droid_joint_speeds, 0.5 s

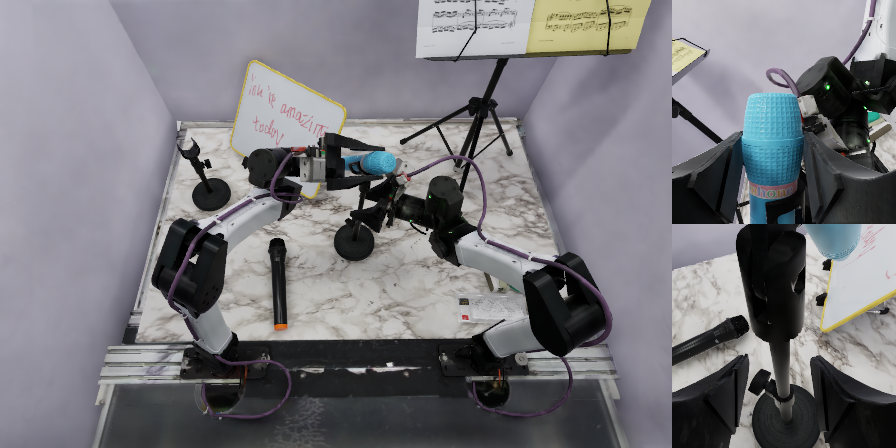R joints 28 82 41 36 -39 -2, 314 -19 208, 39 92 -6, 92 -40 -3, 50. L joints -29 100 70 75 68 -5, 296 -41 376, -23 -94 26, -79 3 -61, 45. Camera -165 35 949, 50 0 -87, -1 -100 -1

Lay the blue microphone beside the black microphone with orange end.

[-0.18, 0.25, 0.23, 0.20, -0.66, 0.17, 0.41, 0.00, -0.01, -0.01, -0.02, 0.00, 0.01, 0.27]
